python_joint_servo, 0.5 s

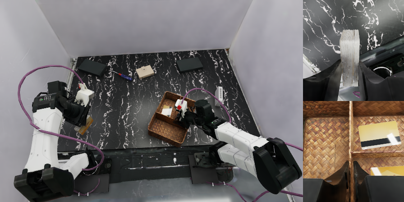R joints 24 57 13 7 -33 -21, 201 -128 66, 40 76 -51, 89 -47 -1, 7. L joints 9 60 60 -73 13 37, 178 318 171, 31 -18 -93, -49 -87 1, 25. Camera -153 11 868, 51 -2 -86, -6 -100 -1
right.servo_j([0.425, 0.989, 0.224, 0.122, -0.572, -0.368])
right.gripper.move(0.007)
left.servo_j([0.159, 1.040, 1.042, -1.276, 0.221, 0.649])
left.gripper.move(0.025)

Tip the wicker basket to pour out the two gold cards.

right.servo_j([0.452, 0.991, 0.348, 0.007, -0.554, -0.275])
right.gripper.move(0.000)
left.servo_j([0.159, 1.042, 1.042, -1.273, 0.221, 0.649])
left.gripper.move(0.019)
